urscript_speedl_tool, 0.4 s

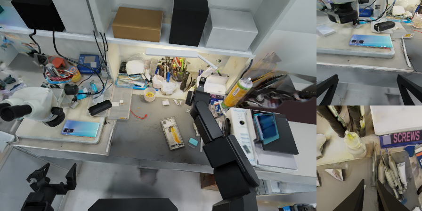R 229 681 451, 13 87 48, 97 0 -26, 19. L -335 670 123, 1 37 93, 100 -2 -1, 99. Base. Camera 754, 5 85 52, 100 -6 0

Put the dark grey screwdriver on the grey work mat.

speedl(in_tool([0.012, 0.040, 0.053, -0.08, -0.01, 0.07]), a=5) # right
rq_move(207) # right
speedl(in_tool([0.000, 0.000, 0.000, 0.00, 0.00, 0.00]), a=5) # left
rq_move(2) # left
set_base([0.000, 0.000, 0.000])
